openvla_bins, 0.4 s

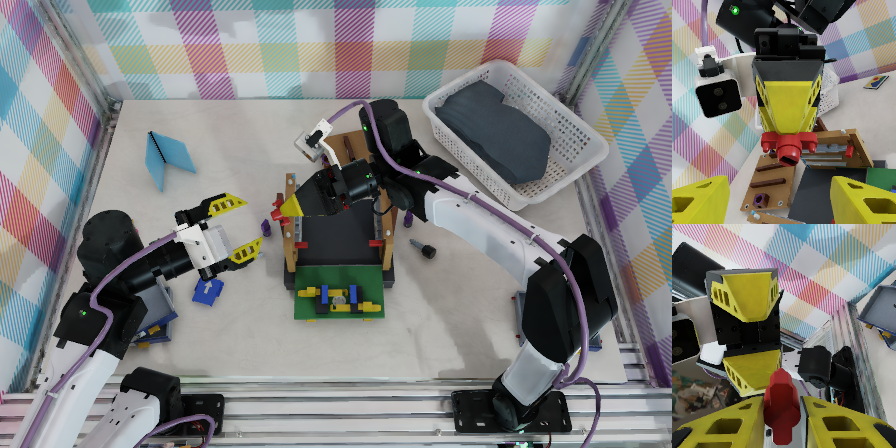R -70 -21 752, -92 39 -8, -9 -2 100, 17. L -127 0 729, 86 -39 33, 39 92 6, 51. Camera 967, -1 -50 -87

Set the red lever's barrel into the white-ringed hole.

128 128 127 128 128 128 0 128 128 129 128 128 128 141
